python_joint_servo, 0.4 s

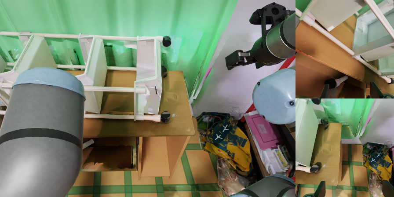R joints -71 -54 -112 -78 81 16, 376 -360 412, 46 0 -89, 1 -100 1, 88. L joints 3 -64 -135 -112 54 83, 283 436 190, 61 -50 -61, 13 -70 70, 65. Camera -56 -12 847, 60 -9 -80, -9 -100 4
right.servo_j([-1.237, -0.944, -1.951, -1.365, 1.417, 0.283])
right.gripper.move(0.088)
left.servo_j([0.058, -1.109, -2.362, -1.959, 0.951, 1.457])
left.gripper.move(0.065)

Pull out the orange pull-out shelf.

left.servo_j([0.258, -1.808, -2.475, -1.605, 1.030, 1.505])
left.gripper.move(0.064)
